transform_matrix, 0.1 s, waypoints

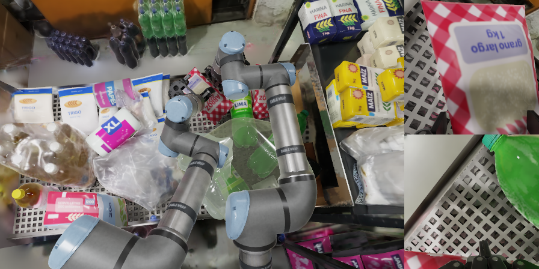R 872 -25 114, 6 12 -99, -69 -71 -13, 0. L 802 31 117, 46 -25 -85, 49 -73 48, 88. Camera 365 46 1082, 29 -1 -96, -3 -100 0
right matrix: 0.718 -0.693 0.058 0.872 -0.695 -0.709 0.120 -0.025 -0.042 -0.127 -0.991 0.114; gripper: 0.000
left matrix: 0.743 0.486 0.460 0.802 0.634 -0.731 -0.251 0.031 0.214 0.479 -0.851 0.117; gripper: 0.088

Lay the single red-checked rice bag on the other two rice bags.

right matrix: 0.719 -0.693 0.047 0.869 -0.693 -0.710 0.126 -0.028 -0.054 -0.123 -0.991 0.118
left matrix: 0.745 0.471 0.472 0.806 0.628 -0.734 -0.260 0.019 0.224 0.490 -0.842 0.132; gripper: 0.087
